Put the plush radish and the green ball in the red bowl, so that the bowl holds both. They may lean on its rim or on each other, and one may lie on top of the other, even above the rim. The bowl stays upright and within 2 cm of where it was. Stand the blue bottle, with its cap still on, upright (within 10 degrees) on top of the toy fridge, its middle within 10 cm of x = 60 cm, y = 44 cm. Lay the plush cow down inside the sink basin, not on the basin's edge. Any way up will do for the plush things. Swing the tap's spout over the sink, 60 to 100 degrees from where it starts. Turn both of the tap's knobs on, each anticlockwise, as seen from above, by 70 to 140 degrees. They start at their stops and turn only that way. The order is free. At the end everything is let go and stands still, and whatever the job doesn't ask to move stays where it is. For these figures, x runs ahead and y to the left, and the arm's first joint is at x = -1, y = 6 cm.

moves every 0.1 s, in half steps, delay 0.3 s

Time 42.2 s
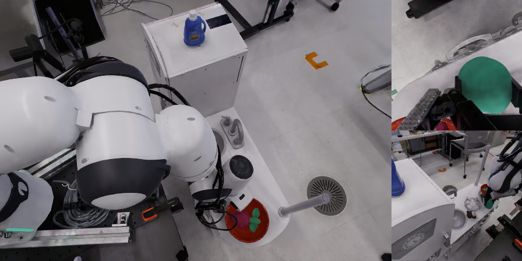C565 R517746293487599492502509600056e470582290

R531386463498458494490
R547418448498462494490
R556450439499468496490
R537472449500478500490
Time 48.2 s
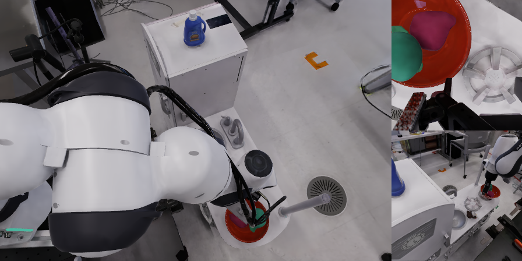C565 R535732298500600501422499562077e471575276

R444476549504482499495
R443476551503480497495
R435478560505478496500
R447478546503484497500
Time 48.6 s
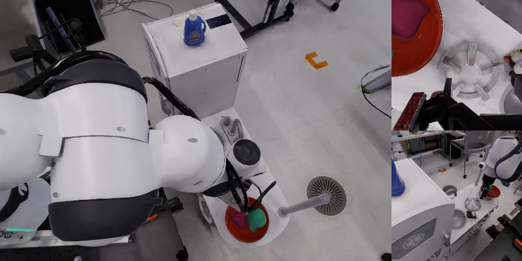C565 R527731307498600504416496554076e470573279

R450486542503482497500
R455490537503482497500
R458494534505482496500
R461496531505484496500
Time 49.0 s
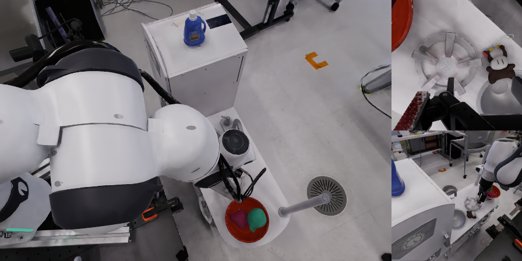C565 R520731316497600506411495546072e470571282

R466496527503486497500
R476496518503490497500
R481502514503492497500
R486506509503492497500
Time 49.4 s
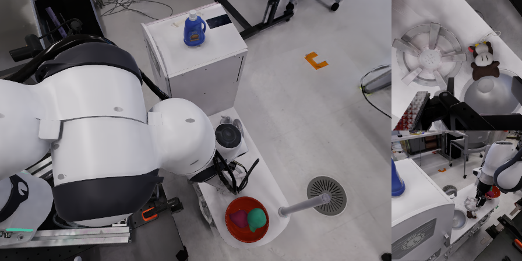C565 R515732321496600508408493538072e470571284

R487512506503492497500
R487516506503492497500
R490518509505492496500
R495520510505494496500
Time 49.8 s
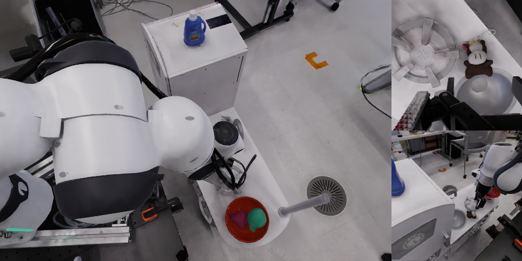C565 R513733323495600508406492534072e470571284

R499514509505496494500
R502510506505498494500
R504506505505498494500
R505504503503500495500
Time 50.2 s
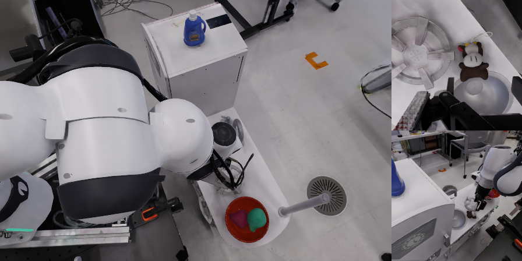C565 R510735324494599508405491531072e470573284

R505502503503500495500
R505502503
hold
hold
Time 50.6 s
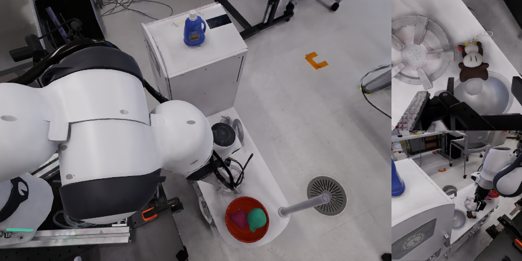C565 R510735324494599509405492530072e470574285

hold
R499500496
hold
hold
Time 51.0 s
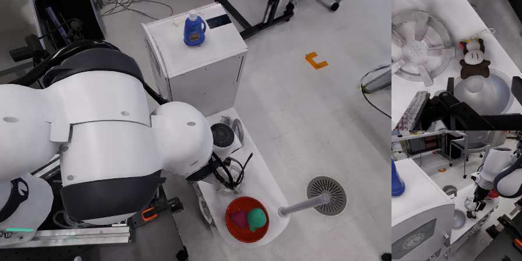C565 R511736325495599510405493530072e470574284

hold
hold
hold
R497512497498508501500
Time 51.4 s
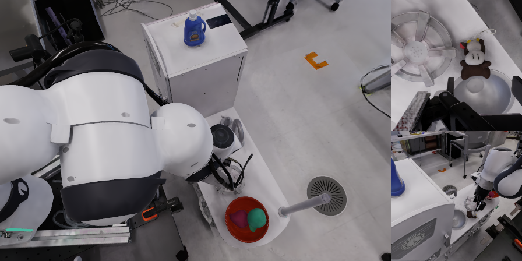C565 R511736325496599510405493530072e470575284

R497526497499516502500
R496548495499524502500
R499564496499530502500
R502558501499524502500
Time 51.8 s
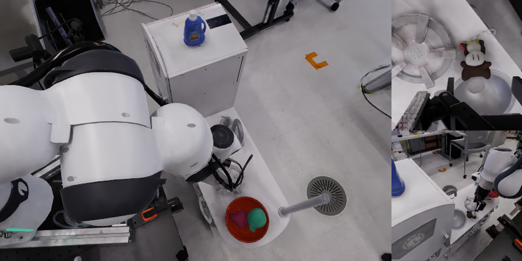C565 R511736324496599510406493532072e470575284

R506558506500518500500
R509554510500512500500
R509550510500510500500
R509542510500508500500
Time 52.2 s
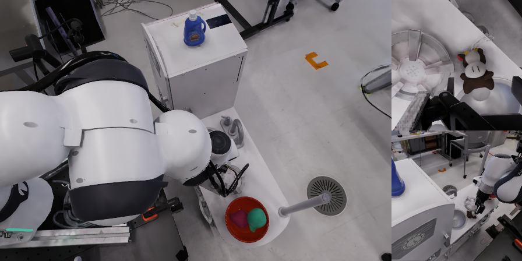C565 R509743323495599510410491543072e470580285

R509538510
R509534508
R509530508
R509526508
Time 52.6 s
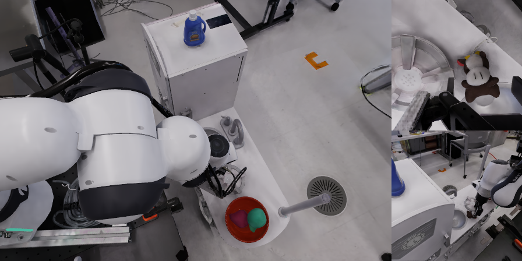C565 R509749323495599510412491546072e470586285

R509526508
R509526508
R506524506
R506520505
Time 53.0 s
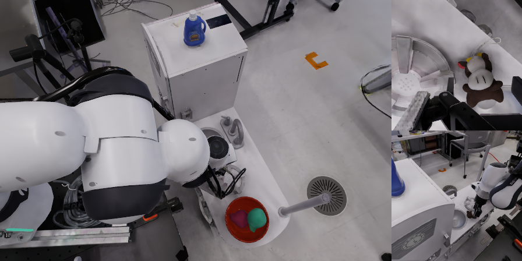C565 R509752324496599510412491547072e470589286

R506514505
R506510505
R506508505
R506508505498502501460
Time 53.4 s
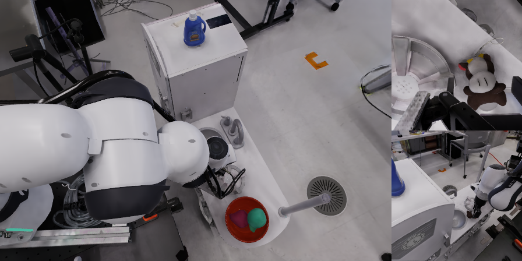C565 R509754324496599511412491547072e470592286

R503508503498500501460
R501506502498498501460
R500504500500498500460
R495500497501498502460
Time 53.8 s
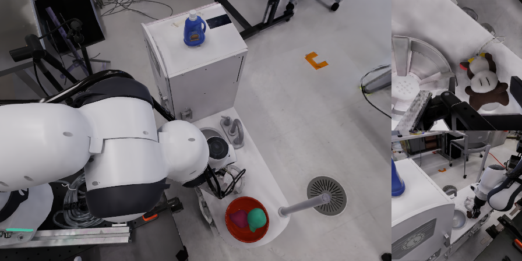C565 R510755324496599510413492548064e470592287

R493500498501498502460
R495500497501498502461
R495498497501498502462
R495498497501498502462
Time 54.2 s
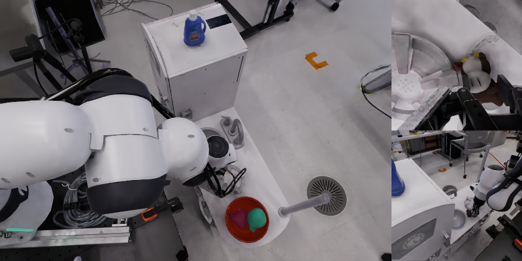C565 R511755325497599510413492549039e470593288

R495498497
R495498497
R495498497
R495498497
R495498497
R495498497
R495498497
R495498497
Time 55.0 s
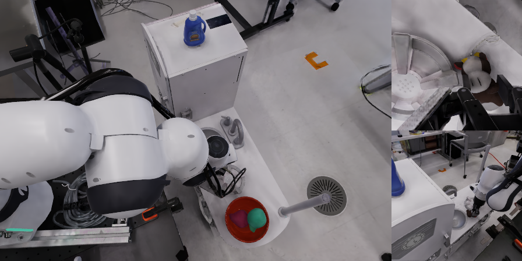C565 R510755325497599510413492548038e470593288

R496498499
R496498501
R497498503
R499498504
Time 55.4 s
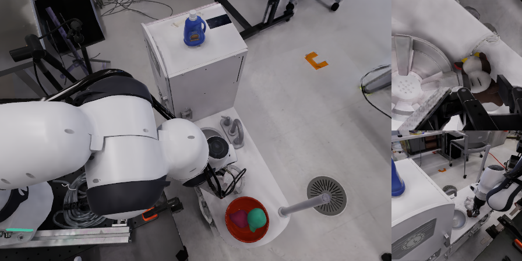C565 R510755324496599510413492548038e470593287

R499498502
hold
hold
hold
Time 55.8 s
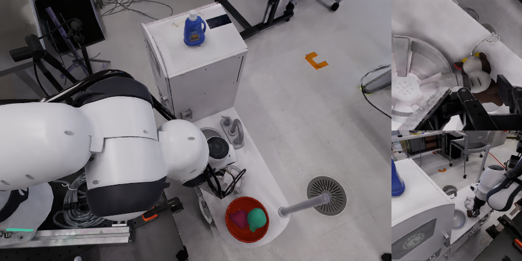C565 R510755324496599510413491548038e470593287

R501486504500508500490
R502472508498516501490
R503450518499530502490
R504432526497544505490
R502420535498552507490
R500416540496556507490
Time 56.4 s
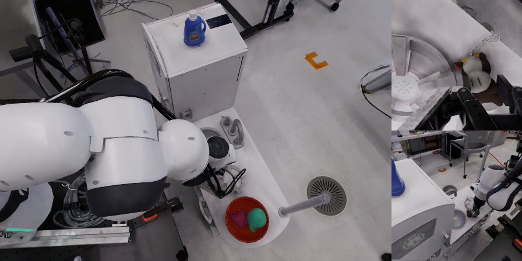C565 R510754325496599511414491550038e470592287

R497424545494558508490
R494432548494558508490
R494446556494560508490
R494458562494560508490
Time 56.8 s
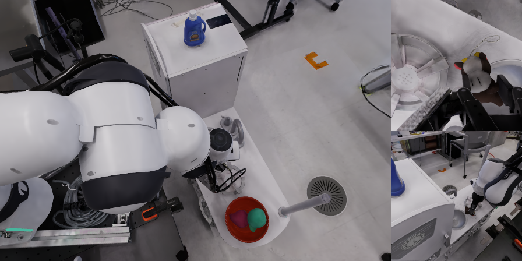C565 R511746330496599513428488568038e470585289

R496476570494560508490
R498490576494560508490
R505522572494554506490
R511548564494548506490
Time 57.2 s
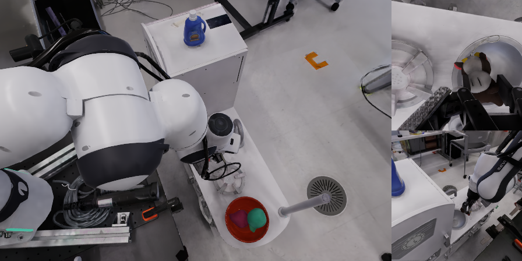C565 R511739338495599514447486583038e469579295

R517564549494540502490
R521590529496528499490
R521602513495520497490
R522604504495514497490
